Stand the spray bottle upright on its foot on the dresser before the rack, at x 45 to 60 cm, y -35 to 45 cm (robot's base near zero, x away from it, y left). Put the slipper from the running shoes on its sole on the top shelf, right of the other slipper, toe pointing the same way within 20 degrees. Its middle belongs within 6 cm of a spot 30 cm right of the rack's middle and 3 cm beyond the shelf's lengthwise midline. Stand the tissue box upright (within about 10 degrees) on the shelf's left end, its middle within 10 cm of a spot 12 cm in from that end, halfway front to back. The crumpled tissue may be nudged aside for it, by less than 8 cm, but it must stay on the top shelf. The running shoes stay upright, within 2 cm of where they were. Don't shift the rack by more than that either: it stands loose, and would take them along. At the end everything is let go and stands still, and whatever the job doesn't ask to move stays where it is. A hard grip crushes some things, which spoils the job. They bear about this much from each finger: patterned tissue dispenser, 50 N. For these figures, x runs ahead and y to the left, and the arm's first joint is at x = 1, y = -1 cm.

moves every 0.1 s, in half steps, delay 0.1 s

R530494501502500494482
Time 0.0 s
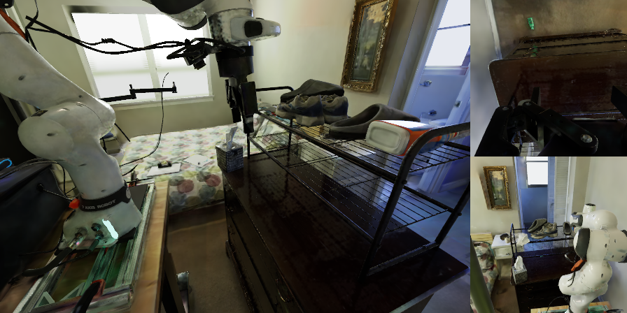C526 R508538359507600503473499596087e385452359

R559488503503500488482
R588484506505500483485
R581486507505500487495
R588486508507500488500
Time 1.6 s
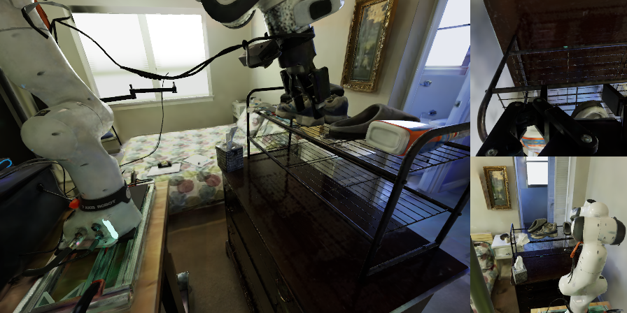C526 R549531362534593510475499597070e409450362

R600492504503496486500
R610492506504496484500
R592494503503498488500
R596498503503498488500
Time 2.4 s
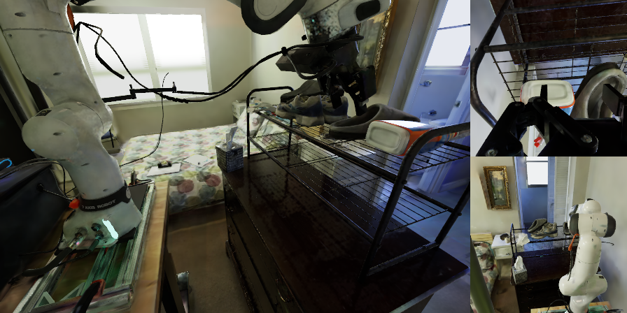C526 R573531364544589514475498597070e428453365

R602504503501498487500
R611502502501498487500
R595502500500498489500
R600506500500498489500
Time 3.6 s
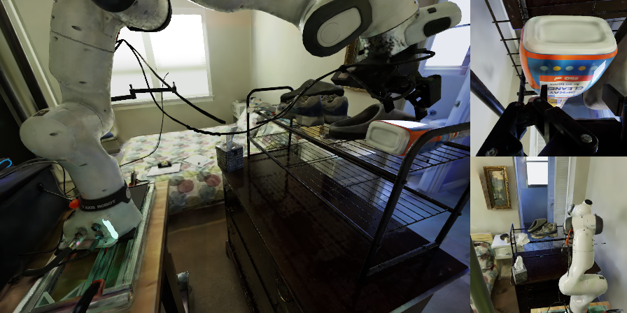C526 R608535366554583515476499597070e456468370

R580510500502498494500
R571508501502498494500
R561506503
R550504505
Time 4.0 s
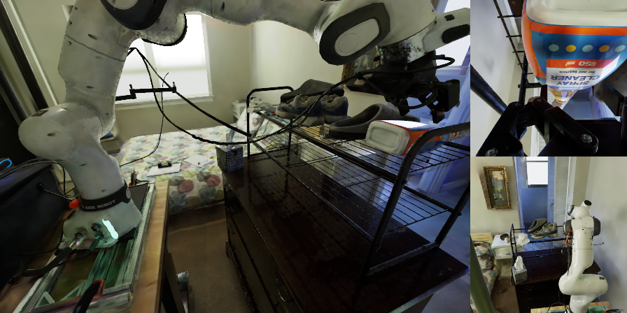C526 R618538366557581514476500597070e464475370

R543502505
R537502504
R533502505504498500500
R531502504
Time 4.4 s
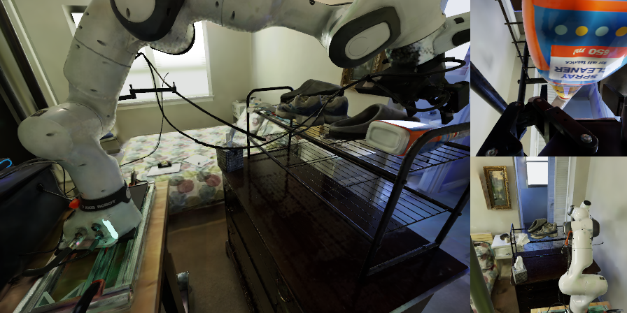C526 R623539366558580514475501597070e468480370

R529504503
R524502504
R518500503
R514498503
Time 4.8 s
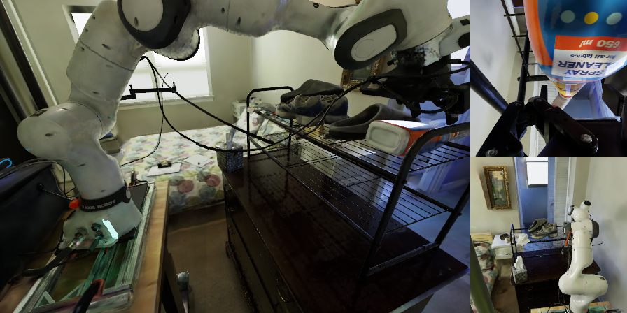C526 R626539366558580515475501597070e470483370

R509498504
R507498505
R506498502
hold
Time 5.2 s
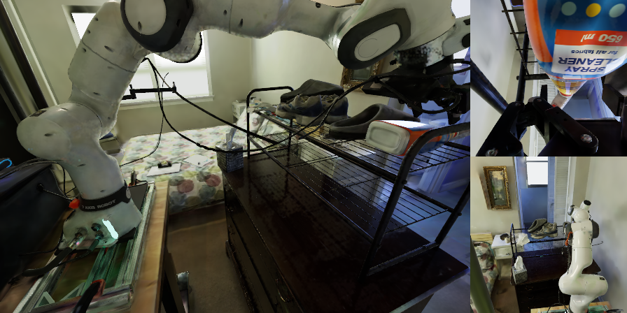C526 R627539366558580516474499597070e472484370

hold
hold
hold
hold
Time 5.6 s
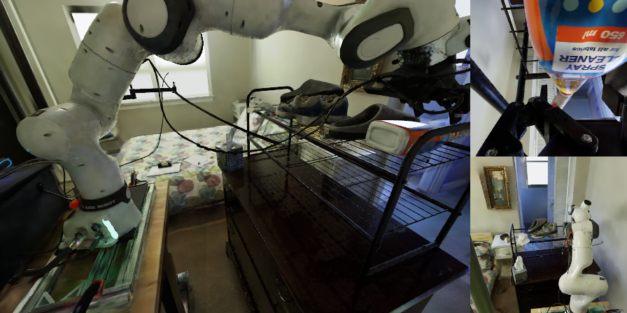C526 R628539366558580516474499597070e472486369

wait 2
R517518505502500496500
R532534511
R541538510502498494500
R545542507
R545538506
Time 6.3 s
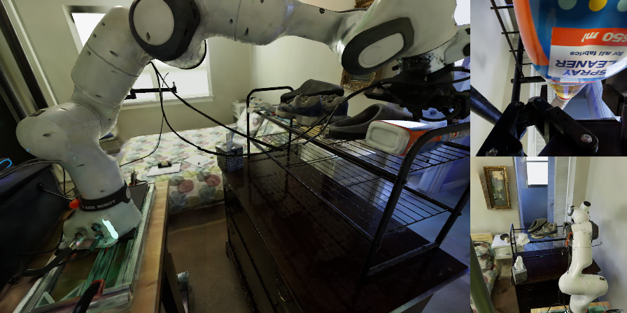C526 R630543368557580518474497596070e474489369

R542530504
R533518503
R527514502
R523512503
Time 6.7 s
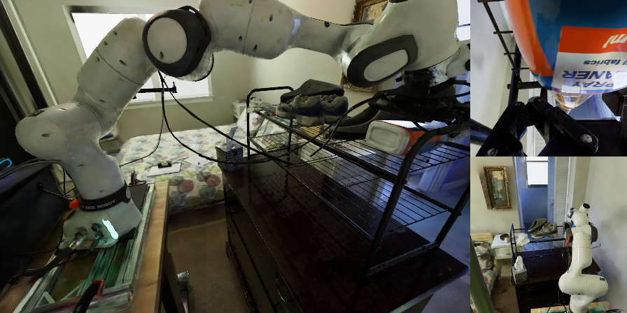C526 R634548369558579518473497596070e478496369

R521512502
R520512504
R520514504
R518516503
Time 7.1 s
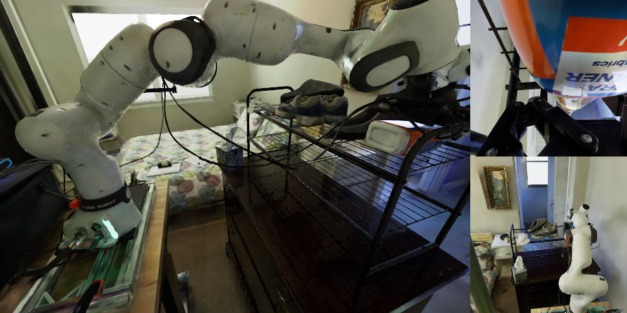C526 R637550370559579518473497596070e480499369

R515516500
R512516496
R507514492
R506514491
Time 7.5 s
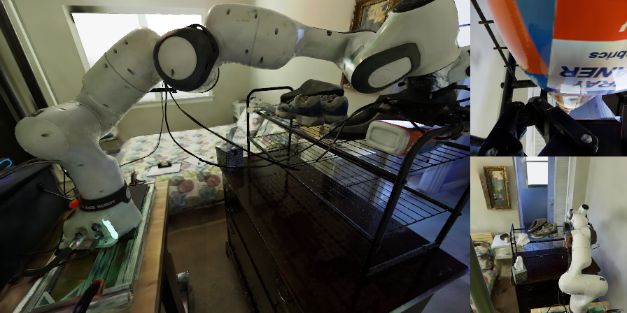C526 R638550371559578519473497596070e481502369

R504514491
R502514490
R502516490
R502516490
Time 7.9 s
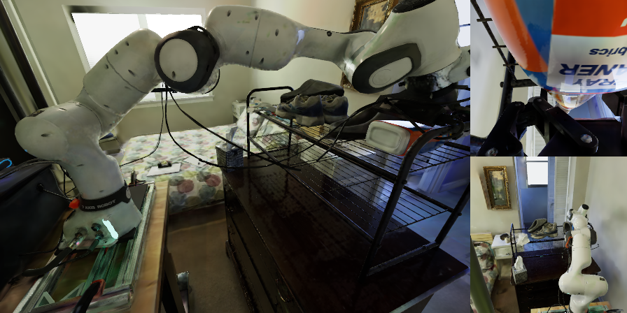C526 R638550371559578519474497596070e481503368

R502516490
R500514489
R500514489
R500514489
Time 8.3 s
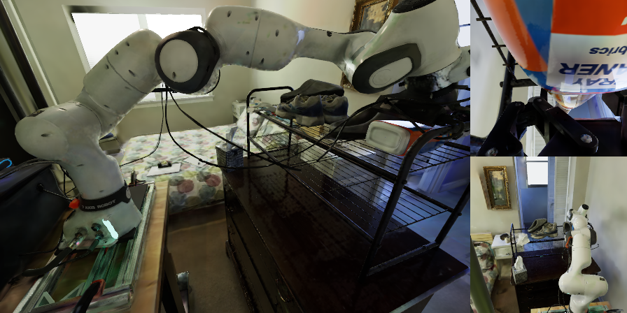C526 R639550371560578519474497596070e481504368

R500514489
R500514489
R500514489495500507460
R499512491492500514460
R500510489493500512460
R504506491493502506460
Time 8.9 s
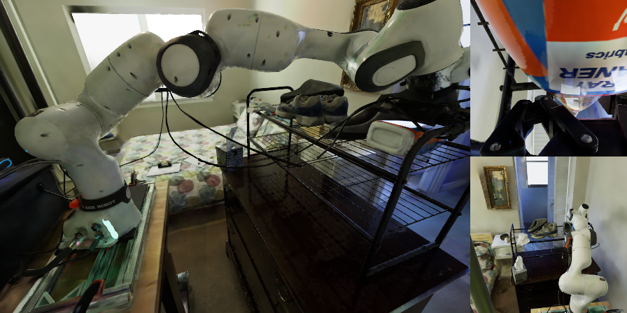C526 R638551371556581519473496596055e482506368

R505502493495502502460
R504504495493502501460
R499478493494502500460
R493452491494504500460
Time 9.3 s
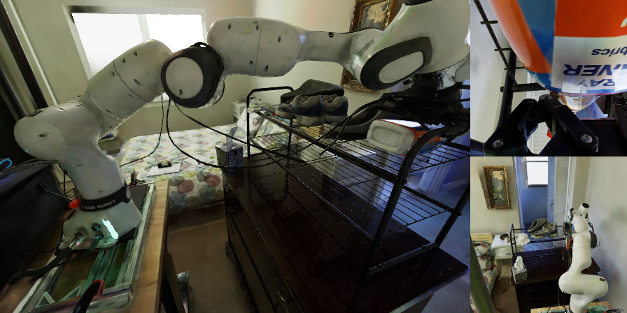C526 R638551371554582519472496596050e484510366

R487426488494504498490
R480402490495502496490
R466376488496502494490
R452356491496502494490
